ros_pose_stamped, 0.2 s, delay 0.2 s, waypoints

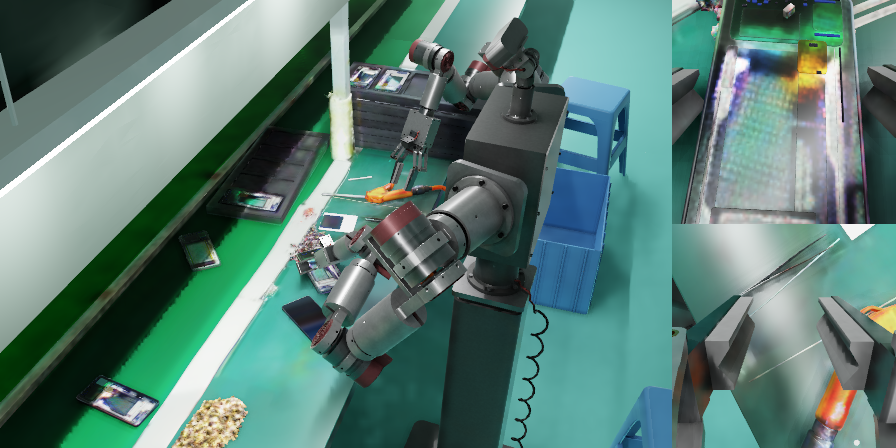R 276 -294 102, 18 38 -91, 91 -42 0, 39. L 391 23 12, 51 -50 -70, -67 -74 4, 81. Camera -254 1518 1251, 31 -77 -56, -93 -37 0
right_pose: {position: {x: 0.2761, y: -0.2942, z: 0.1024}, orientation: {x: -0.823, y: -0.525, z: -0.181, w: 0.117}}
right_gripper: {position: 0.0386}
left_pose: {position: {x: 0.3913, y: 0.0226, z: 0.0122}, orientation: {x: 0.863, y: -0.325, z: 0.353, w: 0.158}}
left_gripper: {position: 0.0810}

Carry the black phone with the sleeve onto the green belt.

right_pose: {position: {x: 0.2761, y: -0.2945, z: 0.1014}, orientation: {x: -0.822, y: -0.527, z: -0.182, w: 0.118}}
right_gripper: {position: 0.0397}
left_pose: {position: {x: 0.3883, y: 0.0228, z: 0.0092}, orientation: {x: 0.854, y: -0.351, z: 0.356, w: 0.147}}
left_gripper: {position: 0.0826}
